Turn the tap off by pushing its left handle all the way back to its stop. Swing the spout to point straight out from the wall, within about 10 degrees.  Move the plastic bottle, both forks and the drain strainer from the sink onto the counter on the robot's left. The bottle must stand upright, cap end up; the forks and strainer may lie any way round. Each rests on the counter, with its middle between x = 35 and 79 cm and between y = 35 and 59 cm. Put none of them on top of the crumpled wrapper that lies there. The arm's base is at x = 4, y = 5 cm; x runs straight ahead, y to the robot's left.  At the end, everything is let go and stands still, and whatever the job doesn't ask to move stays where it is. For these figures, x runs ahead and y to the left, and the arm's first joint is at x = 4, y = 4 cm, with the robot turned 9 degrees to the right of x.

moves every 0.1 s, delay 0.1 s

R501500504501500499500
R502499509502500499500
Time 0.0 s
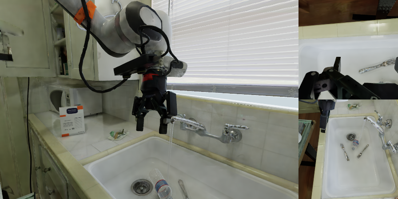C510 R500541342494593465434522571085e414437299

R504499518505499497488
R505498526507499496488
R505497536510499495479
R505496543511499495487
R506495548511499494478
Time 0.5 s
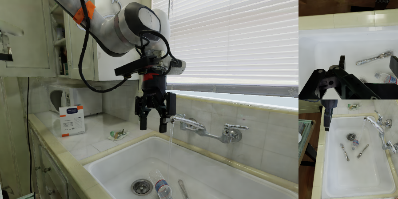C510 R502541349499596471433520571067e414437299

R507495550511499494487
R508495552510500495481
R509497552510500496487
R510498553509500497486
R510499553509500497492
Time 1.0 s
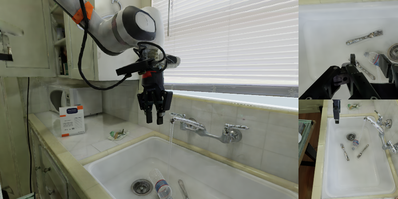C510 R505540367508599485432516571038e416437301

R510499553508501497487
R510499553507501497493
R510500554507501498489
R510500554506501498494
R511501554506501499490
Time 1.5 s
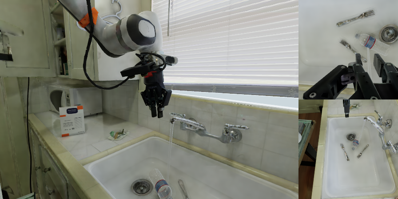C510 R508539385513599494431514571019e421437306

R511502554507501499494
R512504555507501498490
R513506554508500498495
R514509553509500497492
R515511552509500497500
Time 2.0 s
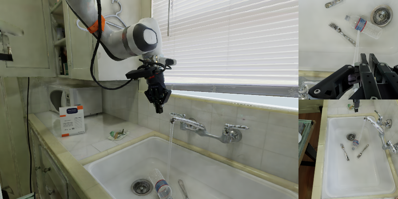C510 R512540401516599502431510571007e428437313

R517516548511500496493
R519520546512499495500
R521526540513499493500
R522530536514499493500
R524530532513499493500
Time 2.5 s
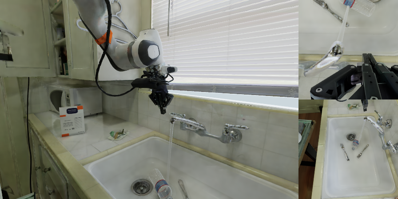C510 R519547419524595519429503570001e437440320

R526529529512499493500
R521520519507499495500
R521513517504500497500
R522506518503500498500
R520500516502501498500
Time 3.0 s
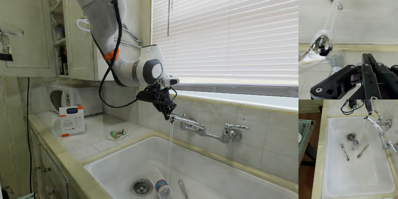C510 R524555427528591529428500569001e444444326

R521500516
R520500515
R519501515
R516501512
R516500511
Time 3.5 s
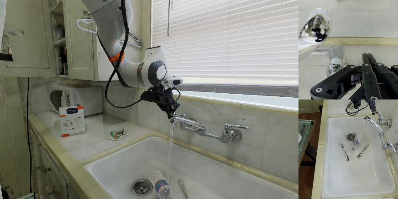C510 R529555432529591531428500569001e448446329

R516499510
R517499509
R518499508
R518498508
R518498506
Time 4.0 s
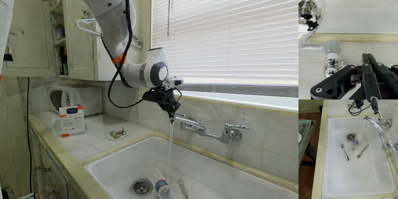C510 R530556436529590532427499569001e450447331

R516498503
R515498501
R512498500
R510498500
R510498500
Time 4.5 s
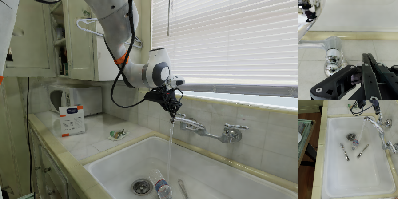C510 R532556436529591531428499569001e451448332

R510497500
R509497501
R508497502
R507497503
R507496503
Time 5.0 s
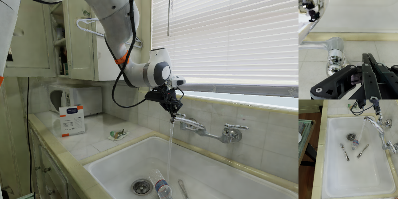C510 R533556436528591529428500570001e451448332

R506496503
R506496503
R506496503
R506496503
R506496503
R506496503
R506496503
R503496500
R500496497
R495495490
R489494483
R488487471500497499500
R486481461499495500500
R487473450497491501514
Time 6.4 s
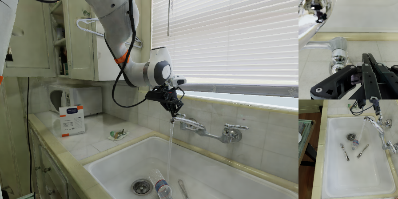C510 R534555433529591529428501570000e450447331

R486469443495488503506
R484468439494487504506
R482469439494487504500
R481479441494487504507
R480488444494487504500
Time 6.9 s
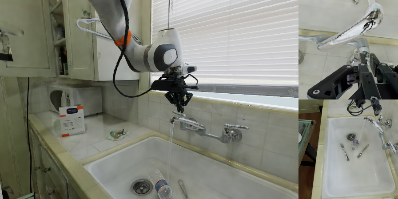C510 R538542416526593527421504561010e443442321

R481505446495489504506
R482517448496490504500
R482530453497492504505
R482538458498494504500
R482542465499495503505
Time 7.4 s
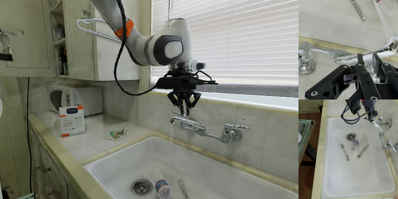C510 R538544398520595523415505552020e438440316

R484544470500496501500
R486547475501497500500
R487550478
R489553481502497501500
R491553482502497501500
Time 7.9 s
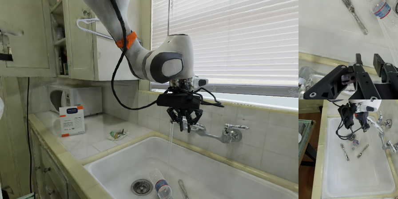C510 R537559389518596523414505550023e442441317

R493553485501496500505
R494553486501495500505
R495553490501493500500
R496553492501492500500
R497553495501491500500
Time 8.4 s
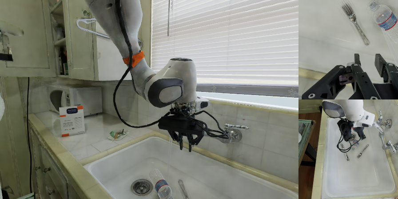C510 R538576386517596524411504546028e450444320

R498552499502490500500
R500551503502488500500
R502551505502487500500
R504550508502486499500
R504550510502486499500
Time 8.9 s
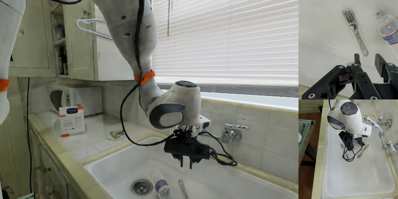C510 R539595385513596526405504532028e465453324

R504550513502485500500
R505549515502484500500
R503535512502488500500
R503532512502488499500
R502529511502488499500
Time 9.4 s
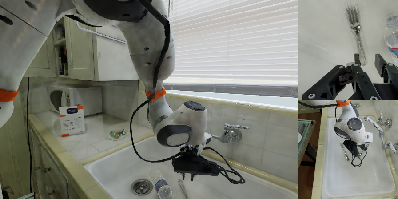C510 R543611389507596529402502517028e477465326

R500527511501488499500
R498521508501491499500
R497519508501491499500
R496516507501492500500
R495514506501492500500
